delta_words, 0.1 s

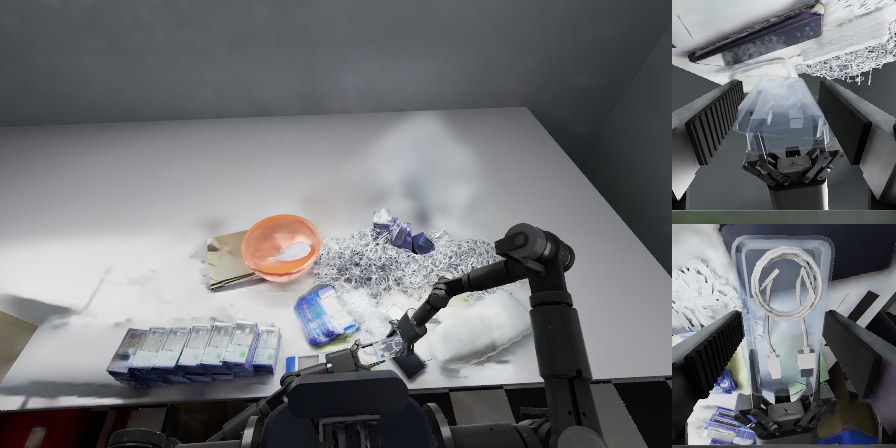R 196 1190 498, -27 96 0, 33 10 -94, 62. L 144 1209 481, 90 24 37, -32 -24 92, 58. Camera 1280, -1 74 67, 100 1 0

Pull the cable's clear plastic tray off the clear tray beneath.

R right 1 down 1 near 3 tipaway 0 close 10 L left 1 down 2 away 1 tipaway 4 cw 1 tipleft 2 close 15
